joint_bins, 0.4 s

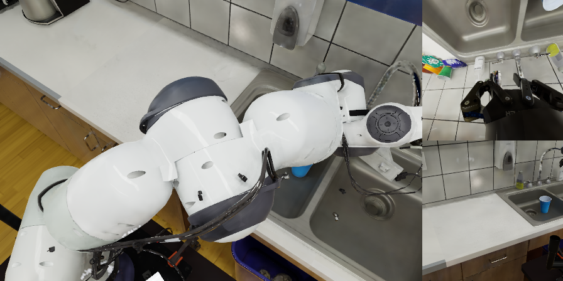R joints -53 42 27 -95 20 177 -49, 722 -437 404, 71 -17 -69, 23 97 0, 60. Camera 14 -319 1098, 46 32 -83, 58 -82 0

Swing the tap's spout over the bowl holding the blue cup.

150 106 114 95 131 145 153 176
